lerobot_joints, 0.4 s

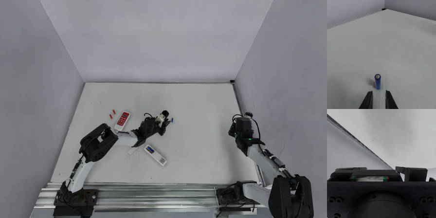R joints 3 69 34 -11 23 21, 322 -451 120, 66 -36 -66, 47 88 -1, 60. L joints -48 134 75 40 1 0, 408 -55 56, 62 -71 -33, -75 -66 0, 18. Camera -116 -25 964, 56 -1 -83, -1 -100 0
{"right_j1.pos": 2.7, "right_j2.pos": 68.6, "right_j3.pos": 34.0, "right_j4.pos": -10.9, "right_j5.pos": 23.2, "right_j6.pos": 21.2, "right_grip.pos": 63, "left_j1.pos": -48.1, "left_j2.pos": 134.3, "left_j3.pos": 75.0, "left_j4.pos": 40.0, "left_j5.pos": 0.6, "left_j6.pos": 0.2, "left_grip.pos": 18}

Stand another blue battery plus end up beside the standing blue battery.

{"right_j1.pos": 2.7, "right_j2.pos": 68.6, "right_j3.pos": 34.0, "right_j4.pos": -10.9, "right_j5.pos": 23.2, "right_j6.pos": 21.2, "right_grip.pos": 63, "left_j1.pos": -48.1, "left_j2.pos": 127.0, "left_j3.pos": 67.1, "left_j4.pos": 32.9, "left_j5.pos": 9.4, "left_j6.pos": 15.1, "left_grip.pos": 17}
